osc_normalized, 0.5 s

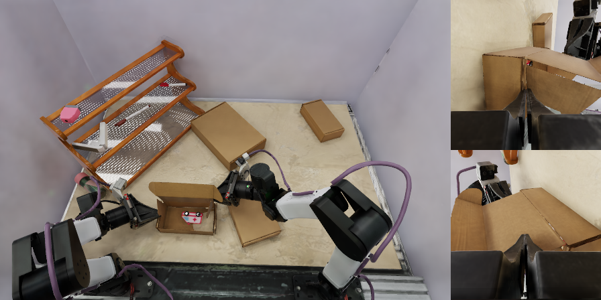R 250 52 98, 26 91 -32, -2 -32 -95, 0. L 202 221 59, 55 -79 -29, 4 -32 95, 0. Camera -89 -3 856, 56 1 -83, 3 -100 0

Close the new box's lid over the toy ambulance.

[-0.062, -0.003, -0.028, -0.080, 0.027, 0.023, 1.00, 0.000, 0.000, 0.000, 0.000, 0.000, 0.000, 1.00]
